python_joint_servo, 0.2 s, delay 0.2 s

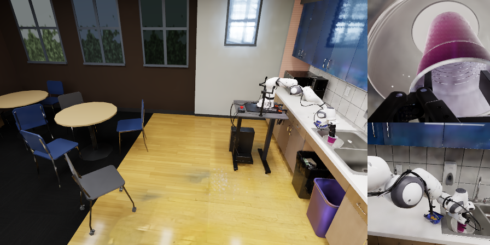R joints -41 82 -11 -50 20 150 -16, 577 -617 -14, 24 -24 -94, 67 74 -2, 53. Camera -818 -2785 1165, -12 88 -45, 99 13 0
arm.servo_j([-0.709, 1.426, -0.194, -0.868, 0.341, 2.625, -0.272])
arm.gripper.move(0.053)

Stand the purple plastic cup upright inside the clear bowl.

arm.servo_j([-0.735, 1.517, -0.182, -0.730, 0.339, 2.610, -0.268])
arm.gripper.move(0.036)
